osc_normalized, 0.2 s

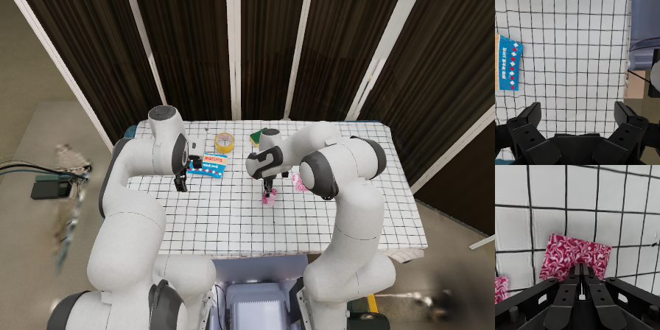R 425 -61 23, -31 -2 -95, -95 -4 31, 1. L 328 249 318, -1 -2 -100, -100 -2 1, 85. Camera -184 48 1202, 54 -1 -84, 0 -100 2

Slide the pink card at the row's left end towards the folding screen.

[0.002, -0.011, 0.138, 0.000, 0.000, 0.000, 1.00, 0.000, 0.000, 0.000, 0.000, 0.000, 0.000, -1.00]
